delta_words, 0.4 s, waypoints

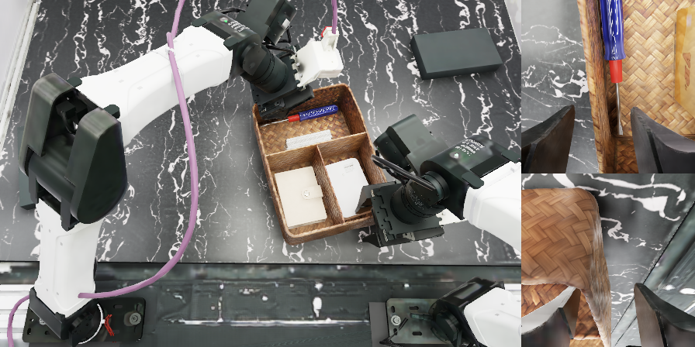R 177 637 157, -3 100 2, 19 2 -98, 45. L 34 632 392, 53 83 15, 18 6 -98, 46. Camera 700, -1 93 36, 100 1 0

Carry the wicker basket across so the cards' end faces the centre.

R right 2 up 54 near 3 tipnear 1 ccw 1 open 1 L left 11 up 50 near 4 tipnear 1 ccw 1 tipright 1 close 1
